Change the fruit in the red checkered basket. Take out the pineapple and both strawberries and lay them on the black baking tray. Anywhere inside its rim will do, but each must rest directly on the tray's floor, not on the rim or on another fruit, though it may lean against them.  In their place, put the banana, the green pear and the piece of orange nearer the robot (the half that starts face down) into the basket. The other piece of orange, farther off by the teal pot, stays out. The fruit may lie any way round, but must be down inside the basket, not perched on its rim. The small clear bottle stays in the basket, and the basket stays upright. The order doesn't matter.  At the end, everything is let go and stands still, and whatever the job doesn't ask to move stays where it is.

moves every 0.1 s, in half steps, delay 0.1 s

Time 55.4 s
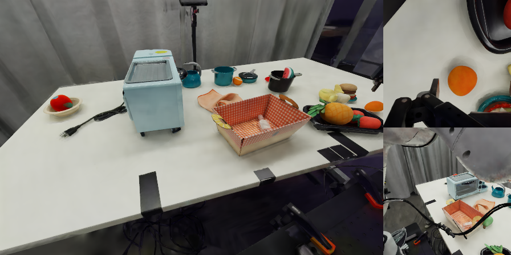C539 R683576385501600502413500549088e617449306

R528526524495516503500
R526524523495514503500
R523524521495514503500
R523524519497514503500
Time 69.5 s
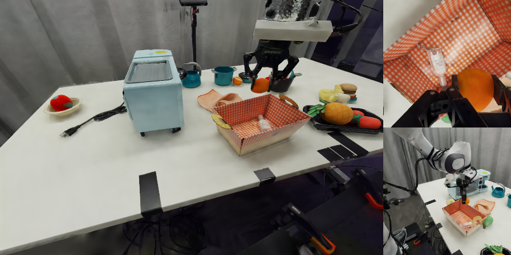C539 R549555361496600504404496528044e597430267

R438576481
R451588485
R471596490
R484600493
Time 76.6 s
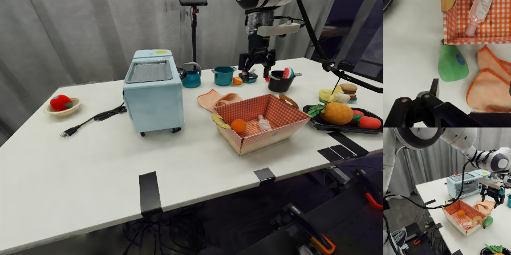C539 R562565400509596475406499465088e585453310

R514512536494488493500
R514512534494488493500
R514512534492490494500
R513512528494492493500
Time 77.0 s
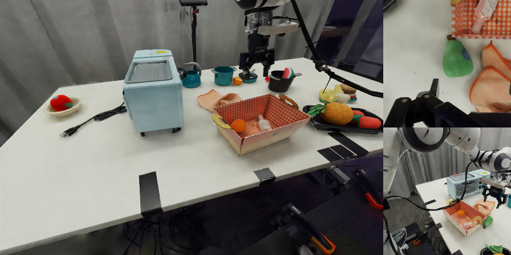C539 R564565403510596473408499461088e585456313

R510514524496494493500
R508514519496494493500
R506512515496496493500
R505510513496496493500
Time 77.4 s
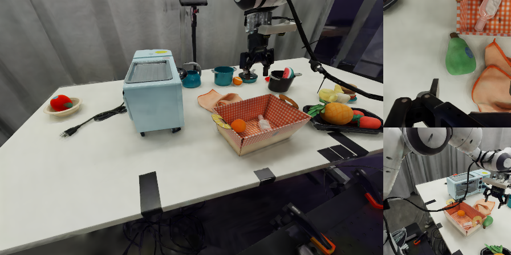C539 R564565405510596472409498459088e585458314

R505510513498496492500
R503510512499496494500
R500508508
R499504504
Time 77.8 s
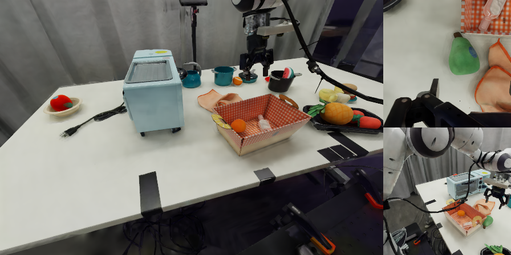C539 R565567406513595472409500458088e584460316

hold
hold
R500496498
hold
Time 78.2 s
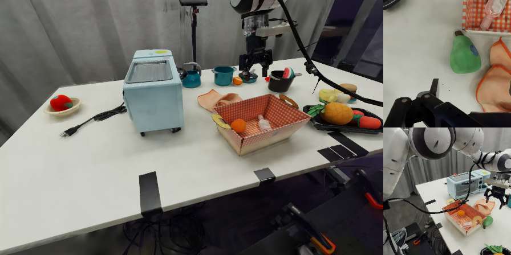C539 R565567407514595471410501457088e584462317

hold
hold
hold
hold
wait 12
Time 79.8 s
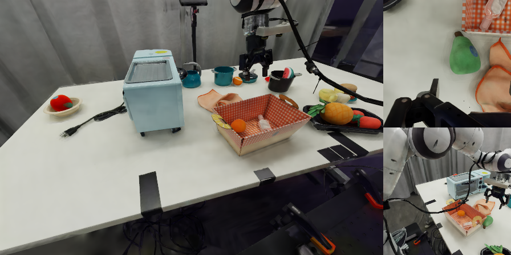C539 R565567406514595471410501457088e584461317

hold
R501514498500496502500
R501528494500494502500
R503550487502492501500
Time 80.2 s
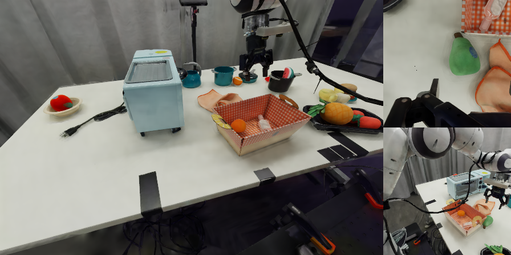C539 R565567406514595471409500457088e584461316

R507568484502490501500
R512580483502490501500
R514584482502492501500
R515582486502492501500
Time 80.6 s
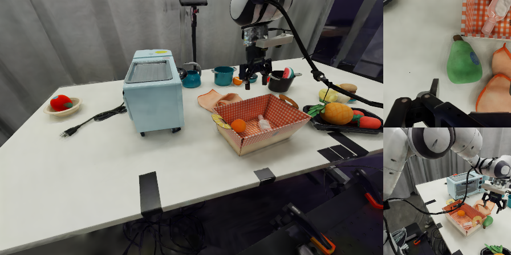C539 R566576402515595471410500456088e584461316

R514582489502494501500
R513572493502494501500
R512564497
R509554502
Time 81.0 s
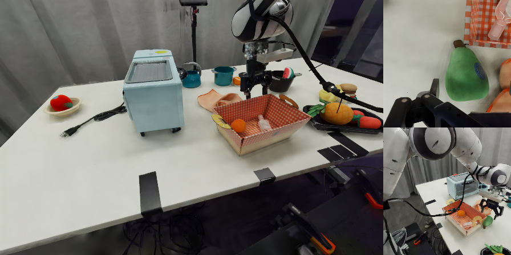C539 R567586398515595471411501455088e584462317

R510546506
R507534511
R506524515
R506516517502496501460
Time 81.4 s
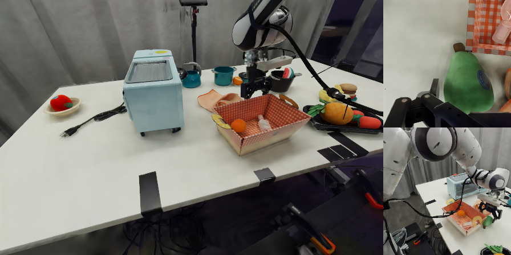C539 R568591396515595471411501455088e583463318

R504514518502496501460
R504514518502496501460
R504514518502496501460
R503514514500496502460
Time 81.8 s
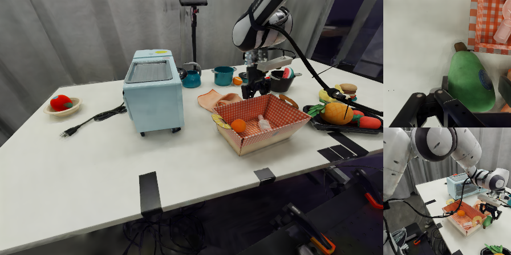C539 R568592397515595472411501454061e583463318

R500512510500498502460
R498512509500498502460
R498508509500500502460
R498506509500500502460
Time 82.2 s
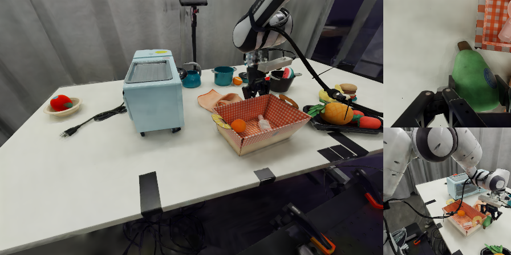C539 R569592397515595472412501453051e584464318

R498506509
R498506509
R497506507
R497506507
R496494511
R493480514
R490456521
R487432526
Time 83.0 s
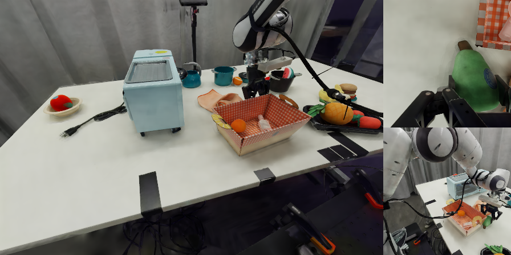C539 R569592398515595473412501452051e584464318

R485406524
R486388518
R489374507
R492370500
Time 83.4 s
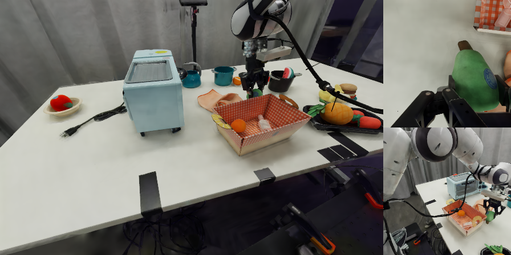C539 R567583404515595474412501453051e584463318

R494380491
R495394487
R498424482
R497450480
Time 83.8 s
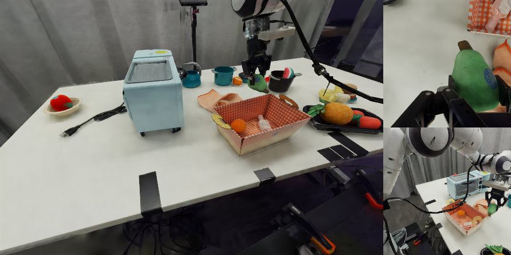C539 R566568406515596475412501453051e584459315

R499468480
R499476480
R499478480
R499476480
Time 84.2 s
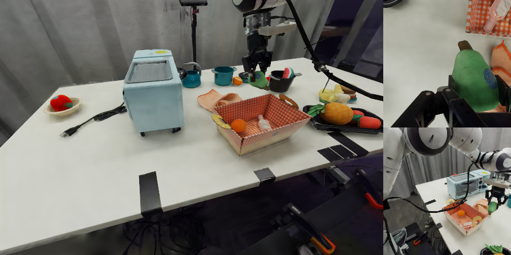C539 R566566406515595474412501453051e585458314

R498478484
R497480488
R498488492
R499496494
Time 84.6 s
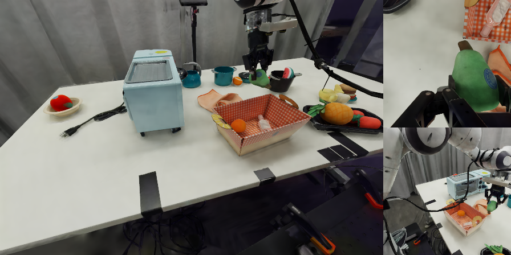C539 R566563404515595473412500453051e585457314

R499504496
R499506496
R499506496
R500504498
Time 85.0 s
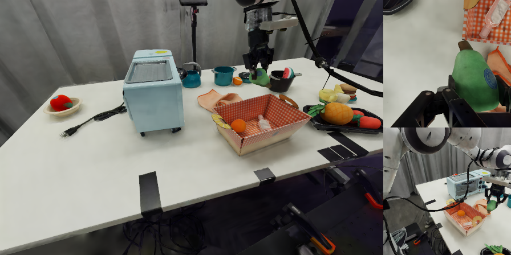C539 R566563404515595472412500453051e585457313

hold
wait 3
R496484499
R491468498502496501490
R485456473503488505490
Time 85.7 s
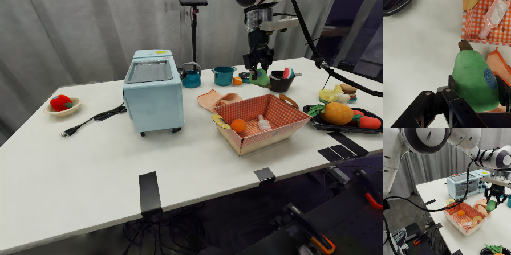C539 R566562403515595472412500453051e585456313

R481450447506480509490
R483460420507474511490
R484470405509472512490
R488488396509470512490
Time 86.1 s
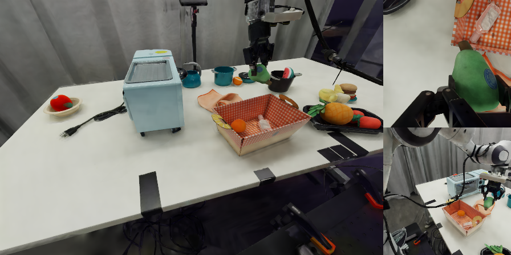C539 R562556398513596475416497446051e587450306

R489500392511468512490
R489512392511468512490
R490520394511468512490
R488522396513468511490
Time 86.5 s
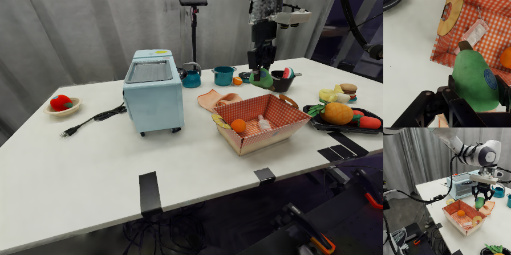C539 R560557384510598481425495434051e590441294

R487522398513468511490
R487518398513468511490
R485514401512468509490
R486514405512470509490
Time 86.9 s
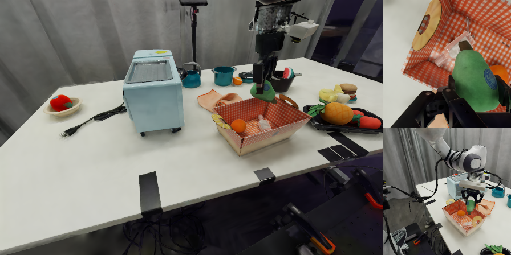C539 R557561369508599487436494423051e592435283

R485516407514470509490
R487534425512474509490
R490552441510478508490
R494568464508486506490
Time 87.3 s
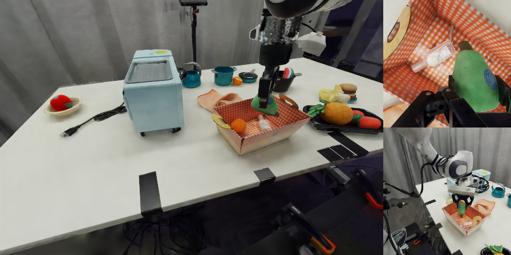C539 R555566356505600492447496415051e594432274

R494572485505490503490
R494562499503494503490
R490556511
R489550515
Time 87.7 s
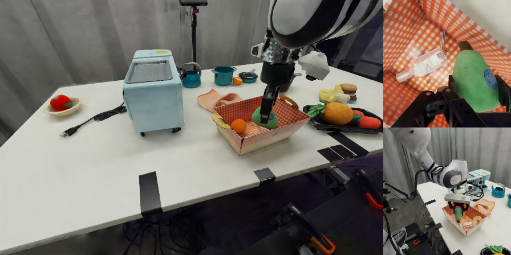C539 R556575350504600494450497414051e593432275

R490546517
R491540516
R493532516
R493528516
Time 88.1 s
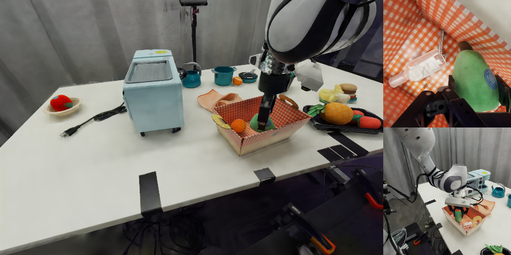C539 R555581350503600494450497414051e591434279

R494524518
R494524518
R496526517
R496522517
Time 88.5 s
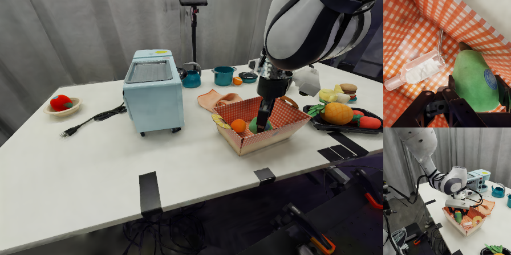C539 R555584350503600494450496414051e590435282

R496518517501496498517
R496512519503496497517
R496508519503496497517
R497506521503496497511
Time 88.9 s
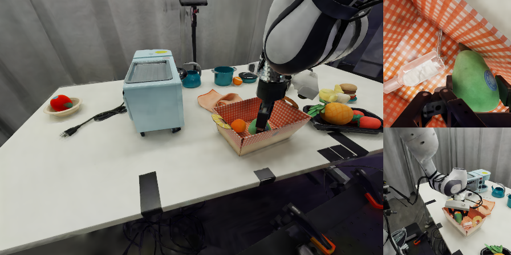C539 R555586350503600494450496413061e590435283

R496506519
R496506517
R495506515
R496504509
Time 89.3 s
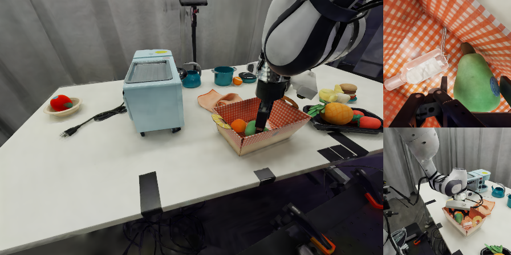C539 R555586351504600495452498413068e589436284

R497502505
hold
hold
hold
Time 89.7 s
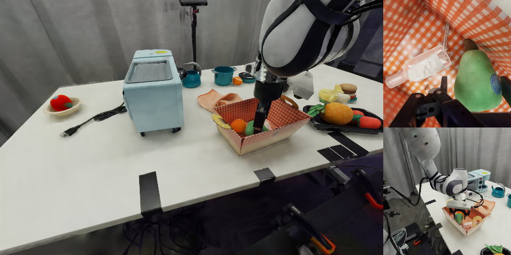C539 R554587353504600495452498413068e589436285

hold
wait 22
R500482502
R499466502
R499432502
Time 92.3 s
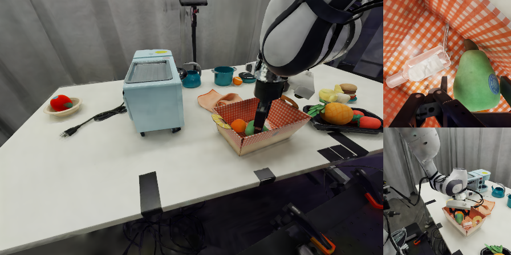C539 R555586352504600496451498413068e589436284

R497404503
R497384507
R496376511
R508388519497502503500
